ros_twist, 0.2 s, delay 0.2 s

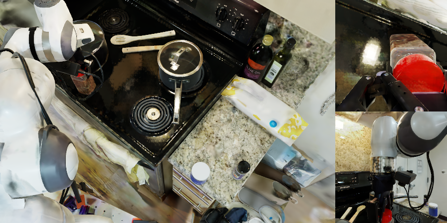R 493 285 122, -1 2 -100, -10 100 2, 58. Camera 77 -267 1003, 40 19 -89, 40 -92 -1

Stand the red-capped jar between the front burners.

twist: {linear: {x: -0.001, y: 0.005, z: -0.027}, angular: {x: 0.00, y: 0.00, z: 0.00}}
gripper: {position: 0.018}
